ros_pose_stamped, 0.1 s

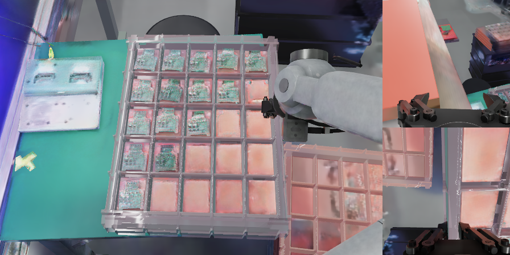R 506 -360 54, 39 -2 -92, 5 100 0, 19. L 416 321 545, 77 -25 -59, -29 -96 2, 89. Camera 7 -195 902, 48 3 -87, 0 -100 -3
right_pose: {position: {x: 0.5060, y: -0.3604, z: 0.0537}, orientation: {x: 0.023, y: 0.980, z: -0.006, w: 0.198}}
right_gripper: {position: 0.0187}
left_pose: {position: {x: 0.4164, y: 0.3210, z: 0.5445}, orientation: {x: 0.882, y: -0.127, z: 0.448, w: 0.074}}
left_gripper: {position: 0.0894}

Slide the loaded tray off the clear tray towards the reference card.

right_pose: {position: {x: 0.5053, y: -0.3605, z: 0.0599}, orientation: {x: 0.028, y: 0.979, z: 0.019, w: 0.200}}
right_gripper: {position: 0.0000}
